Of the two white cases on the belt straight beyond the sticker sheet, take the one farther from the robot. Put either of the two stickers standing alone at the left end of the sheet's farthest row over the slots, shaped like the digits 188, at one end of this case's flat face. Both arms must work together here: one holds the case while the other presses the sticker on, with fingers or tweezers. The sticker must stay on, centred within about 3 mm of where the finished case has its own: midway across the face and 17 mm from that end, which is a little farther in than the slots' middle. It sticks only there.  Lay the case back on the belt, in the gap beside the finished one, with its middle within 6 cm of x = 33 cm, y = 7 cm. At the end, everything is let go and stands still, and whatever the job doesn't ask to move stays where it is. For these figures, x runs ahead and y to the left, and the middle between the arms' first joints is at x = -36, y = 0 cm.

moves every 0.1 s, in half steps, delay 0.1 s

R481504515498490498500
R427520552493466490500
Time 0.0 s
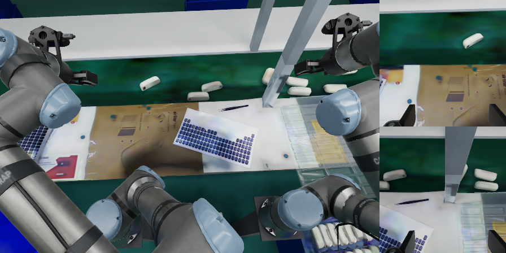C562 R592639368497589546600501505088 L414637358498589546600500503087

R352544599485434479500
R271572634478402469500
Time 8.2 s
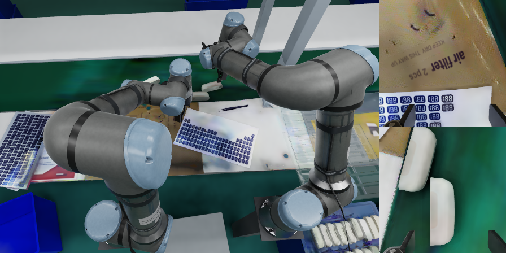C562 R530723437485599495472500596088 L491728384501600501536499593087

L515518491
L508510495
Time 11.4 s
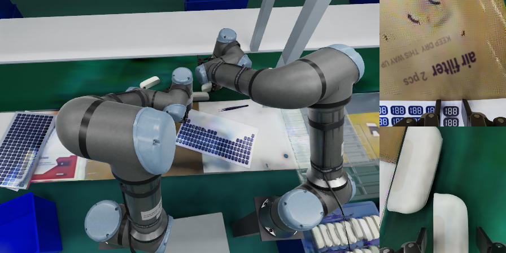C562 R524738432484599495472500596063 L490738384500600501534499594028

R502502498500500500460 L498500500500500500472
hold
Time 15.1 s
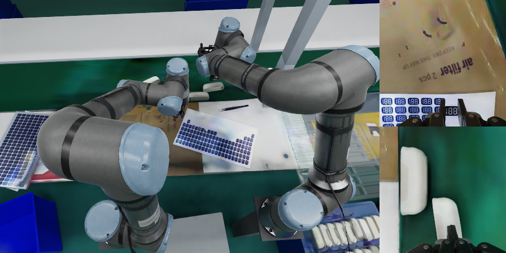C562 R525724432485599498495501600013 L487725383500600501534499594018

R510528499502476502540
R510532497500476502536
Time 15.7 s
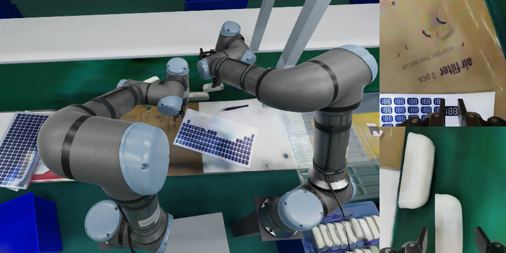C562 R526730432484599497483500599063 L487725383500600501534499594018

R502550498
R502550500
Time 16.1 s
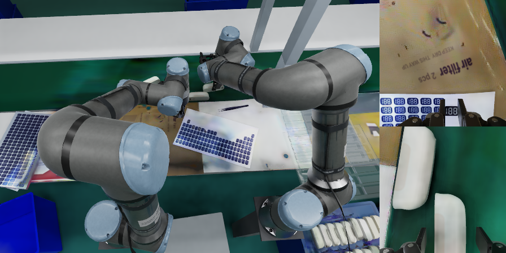C562 R527736432484599497482500598063 L487725383500600501534499594018

R500524500
R500518498
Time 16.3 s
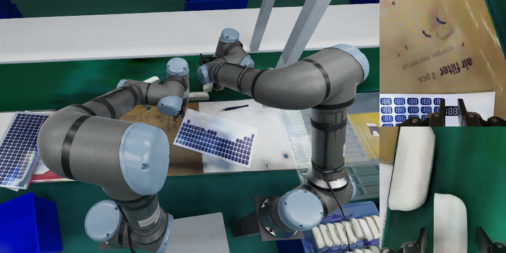C562 R526737432484599497482500598063 L487725383500600501534499594018

R500512498
R500508498
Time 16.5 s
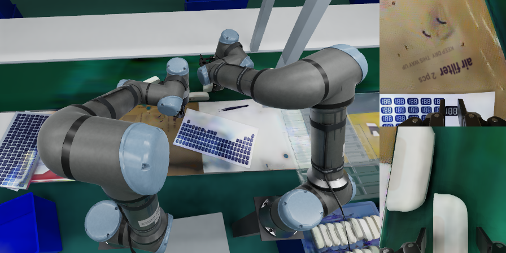C562 R527738432484599497482500598063 L487725383500600501534499594018

R500504498
R500504500500500500460
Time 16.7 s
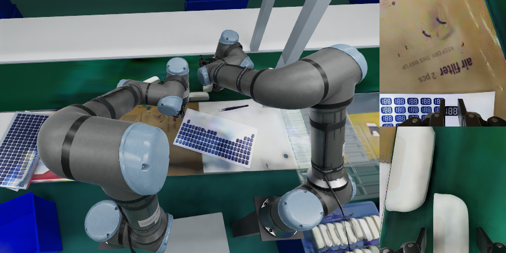C562 R527739432484599497482500598063 L487725383500600501534499594018

R500502500500500500460
R500502500500500500460
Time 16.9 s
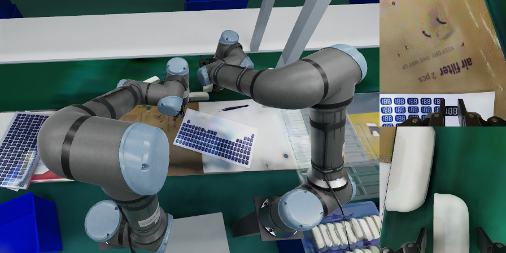C562 R527739432484599497482500598063 L487725383500600501534499594018

hold
R500500500500500500460
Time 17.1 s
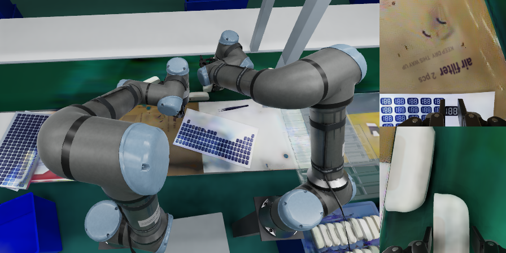C562 R527739432484599497482500598039 L487725383500600501534499594018

R500498500500500500461
R500498500500500500461
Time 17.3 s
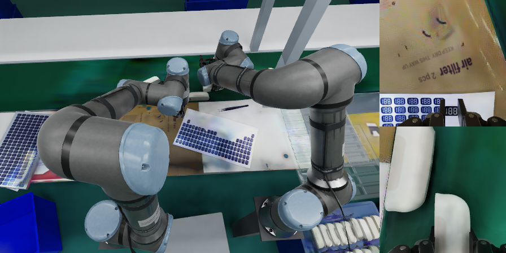C562 R527739432484599497482500598039 L487725383500600501534499594018

R500498500500500500461
hold
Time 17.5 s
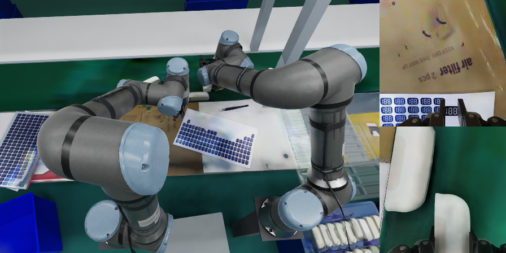C562 R527739432484599497482500598039 L487725383500600501534499594018

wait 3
R500488500
R500476500
R500464500
R500452502
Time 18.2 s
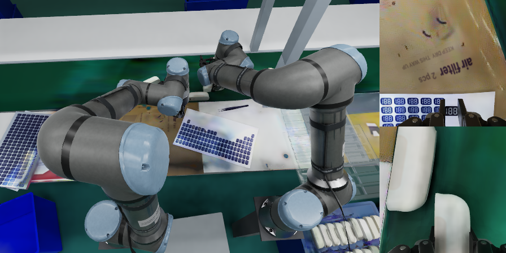C562 R527738432484599496482501598039 L487725383500600501534499594018

R500448502
R500446504
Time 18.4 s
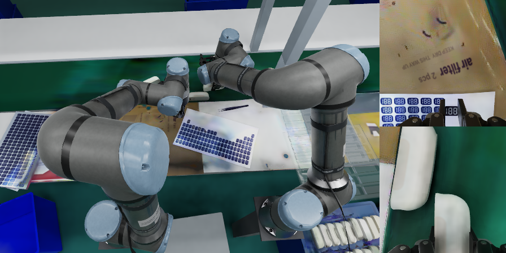C562 R527735432484599496482501598039 L487725383500600501534499594018

R498452504
R498452504502510500490
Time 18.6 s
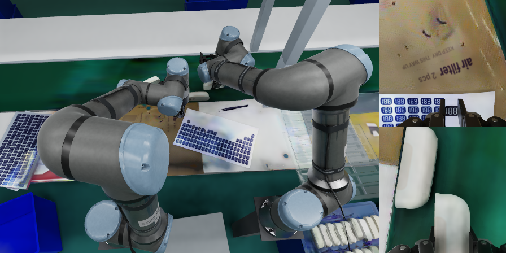C562 R527733432484599496482501598039 L487725383500600501534499594018

R498452504502520500490
R500452504502528500490
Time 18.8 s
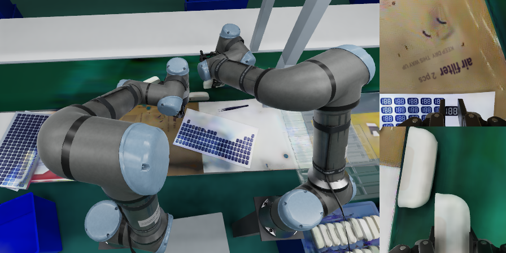C562 R527730432484599497484501599039 L487725383500600501534499594018

R498450502502534500490
R498448502500536500490
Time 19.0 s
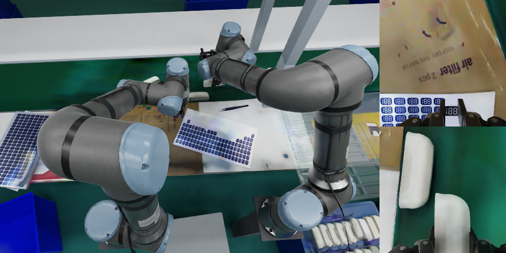C562 R527727432484599498490500600039 L487725383500600501534499594018

R500450502500536500490
R500462502500528500490
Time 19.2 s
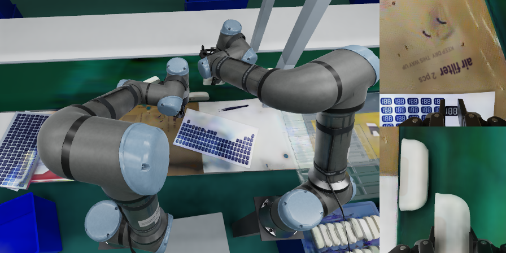C562 R527725432484599499498501600039 L487725383500600501534499594018

R500472502502518500490
R498480502502510500490
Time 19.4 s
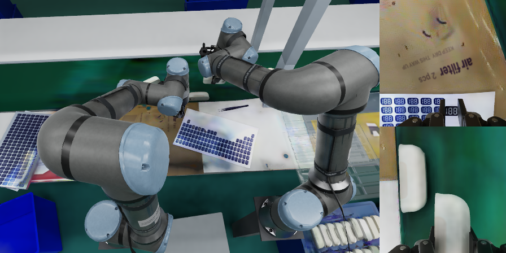C562 R527723432484599500504501600039 L487725383500600501534499594018

R498488502
R498492502
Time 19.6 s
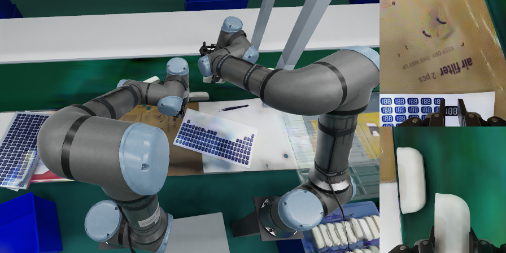C562 R527722432484599500506500600039 L487725383500600501534499594018

R498494502
R500496502
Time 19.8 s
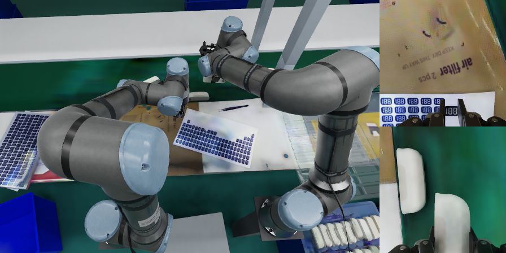C562 R527721432484599501506500600039 L487725383500600501534499594018

hold
hold
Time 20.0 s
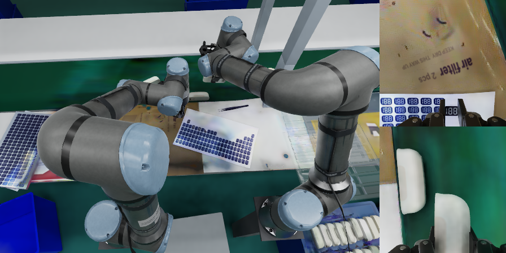C562 R527721432484599501506500600039 L487725383500600501534499594018

hold
hold
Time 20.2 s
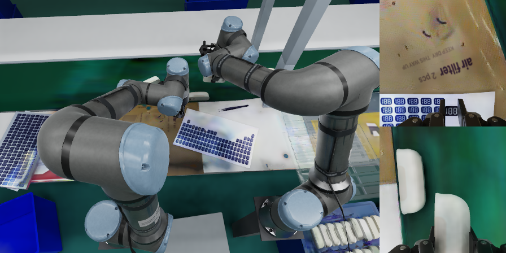C562 R527721432484599501506500600039 L487725383500600501534499594018

hold
R492502502498504502490
R472504504491512509490
R441506508481526519490
R407512512468542530490
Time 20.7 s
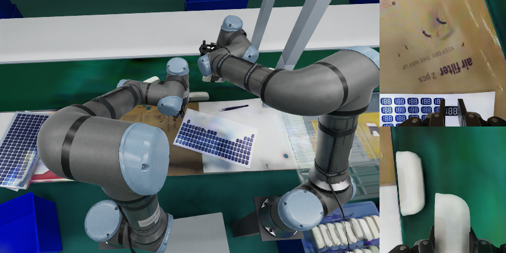C562 R525721433482598500509501600039 L487725383500600501534499594018

R377510516454558537490
R350506523441570544490
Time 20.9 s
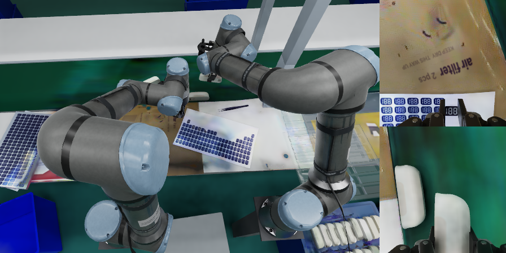C562 R518721433475597495518509598039 L487725383500600501534499594018

R336498526429576548490
R330490530419580547490
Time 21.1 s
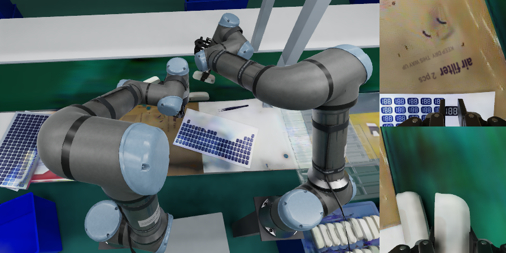C562 R509721435465593488531523592039 L487725383500600501534499594018

R336482532413578545490
R350476535411572541490
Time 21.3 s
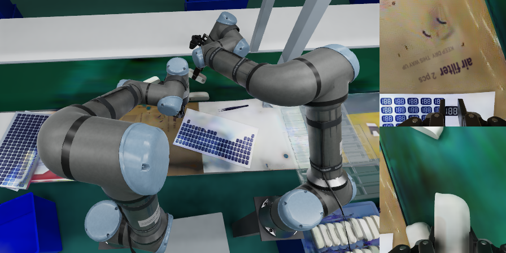C562 R498720436452586480542542581039 L487725383500600501534499594018

R370472534416564535490
R396472530426552528490
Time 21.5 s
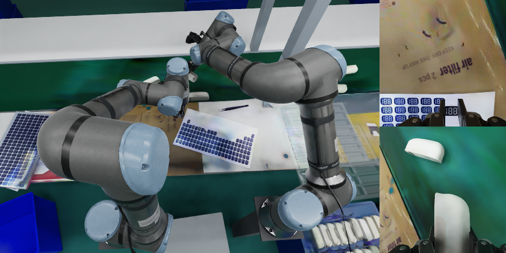C562 R489718439442577473548559565039 L487725383500600501534499594018

R424478523443538521490
R453488515461524512490
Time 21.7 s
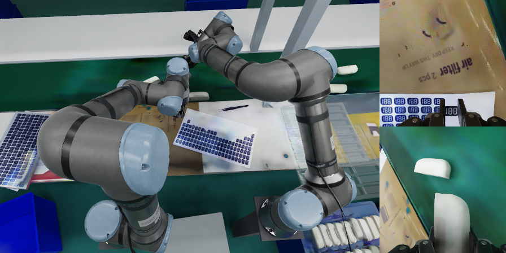C562 R483716440435569469550571550039 L487725383500600501534499594018

R473496510478514507490
R488500505488508503490
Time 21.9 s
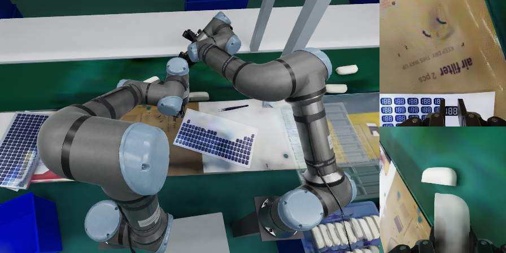C562 R480715441432565467551575542039 L487725383500600501534499594018

R494504502494504502490
R498504500
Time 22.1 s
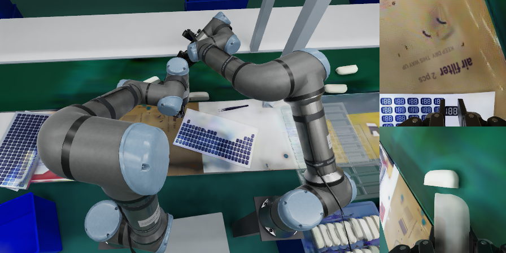C562 R480715442431564467551576540039 L487725383500600501534499594018

R500506500
R500506500
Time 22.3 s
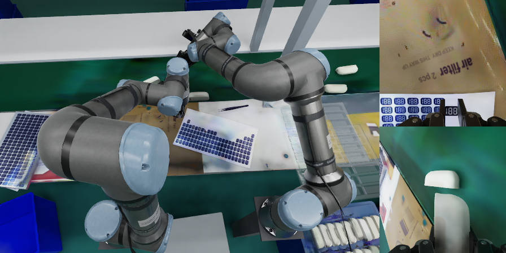C562 R480715442430564467551576540039 L487725383500600501534499594018

R502504500
hold
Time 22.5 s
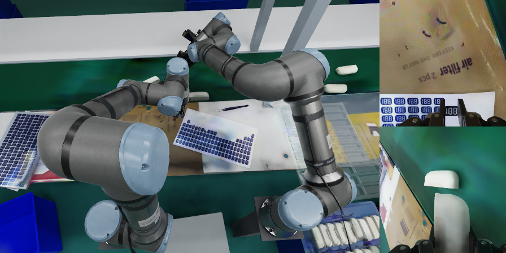C562 R480715442430563466551577539039 L487725383500600501534499594018

hold
hold
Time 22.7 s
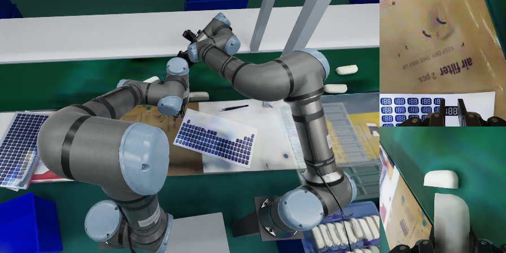C562 R480716442430563466551577539039 L487725383500600501534499594018

hold
L502500506502502498490
L506496526505508488490
L511490557511516479490
L516480593520528465490
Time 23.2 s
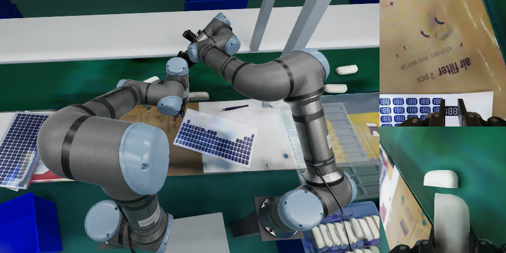C562 R480716442430563466551577539039 L487724385502600502535497594018

L516466627533538456490
L512450655545548451490
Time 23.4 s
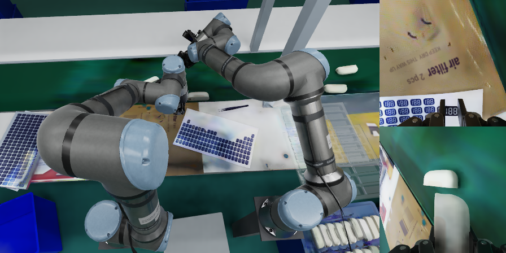C562 R480716442431564466551577539039 L488723391510599506540490591018

L501432672557554449490
L491418678565558452490
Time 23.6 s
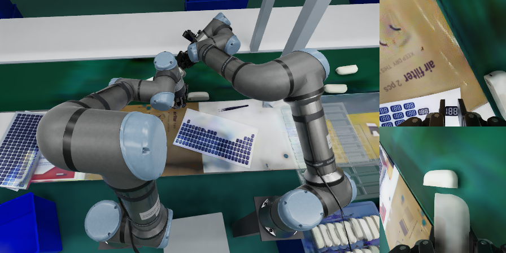C562 R480716442431564466551577539039 L489720400522597514547477585018

L477406671571558458490
L470404654570554466490
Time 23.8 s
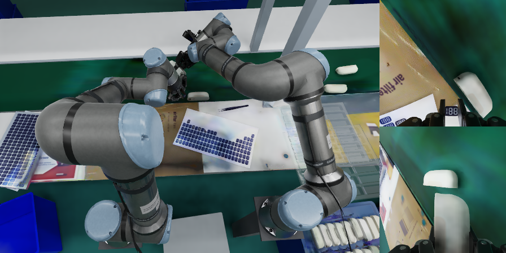C562 R480716442431564466551577539039 L488715411534591523554461575018

L466412628566546474490
L470430594551534483490
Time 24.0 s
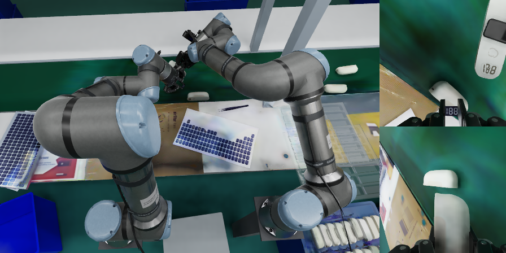C562 R480716442431564466551577539039 L487710420544584532558447561018

L478452561535522490490
L486472535520512495490
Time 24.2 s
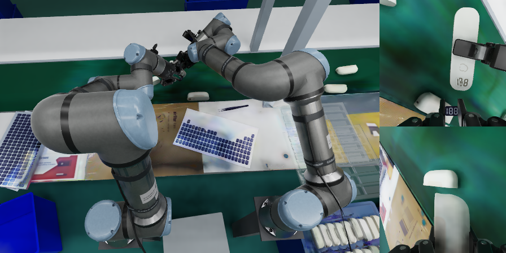C562 R480716442431564466551577539039 L485705425549579537560439551018

L493484518510506497490
L498492508506504498490
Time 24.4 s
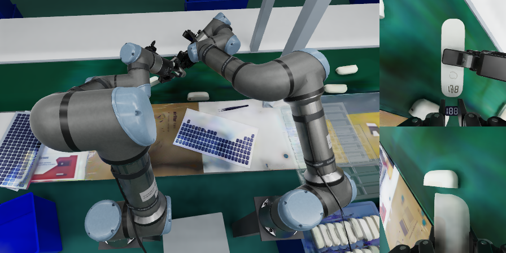C562 R480715442431564466551577539039 L484704427550577539561436548018

L500496504
hold
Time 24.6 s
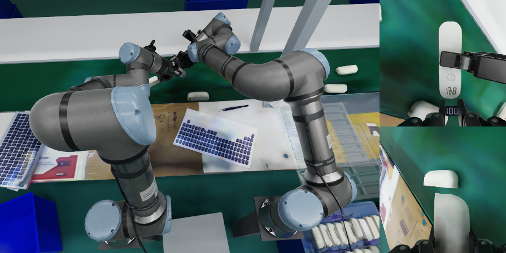C562 R480715442430564466551577539039 L484704428551577540561436547018

hold
hold
